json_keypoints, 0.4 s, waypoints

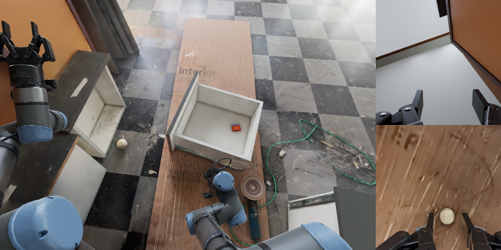R 444 -193 43, 0 0 -100, 43 -90 0, 35. L 695 437 779, 82 18 55, -31 94 16, 61. Camera 256 -72 1091, 49 5 -87, 11 -99 0
{"right": {"points": [443.4, -193.4, 163.3, 432.1, -168.5, 43.3, 455.6, -217.8, 43.3]}, "left": {"points": [596.7, 415.7, 713.6, 682.1, 475.1, 785.6, 707.4, 399.7, 772.8]}}

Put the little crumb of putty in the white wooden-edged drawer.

{"right": {"points": [443.7, -193.2, 147.5, 432.3, -168.6, 27.6, 455.5, -217.6, 27.5]}, "left": {"points": [596.7, 415.5, 713.7, 682.1, 474.9, 785.7, 707.4, 399.8, 773.0]}}
